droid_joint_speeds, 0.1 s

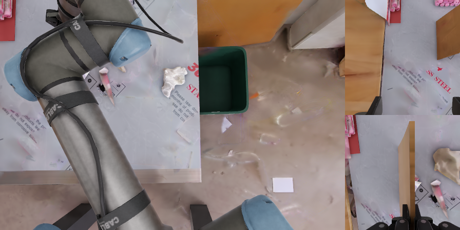R joints -60 -125 -58 -74 113 35, 698 62 741, 1 43 -90, -4 -90 -43, 7. L joints -45 -55 -110 -85 72 40, 377 377 875, 47 1 -88, 2 -100 0, 88. Camera 448 -206 1320, 7 3 -100, 0 -100 -3

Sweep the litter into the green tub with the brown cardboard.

[-0.08, 0.15, -0.09, -0.18, -0.13, -0.07, 1.00, 0.00, 0.00, 0.00, 0.00, 0.00, 0.00, 0.00]
